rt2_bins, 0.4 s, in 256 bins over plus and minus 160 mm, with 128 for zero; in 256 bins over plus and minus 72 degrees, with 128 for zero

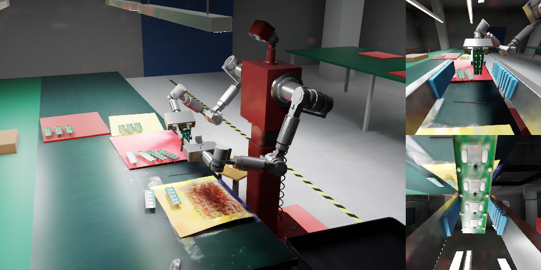R 394 -98 170, 3 90 -44, -100 4 1, 40. L 412 60 207, 1 -100 1, -100 -1 -1, 57. Camera 952 1678 860, -32 -88 -34, -94 34 0

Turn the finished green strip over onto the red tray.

0 116 73 102 80 130 130 156 129 129 129 128 128 128 57
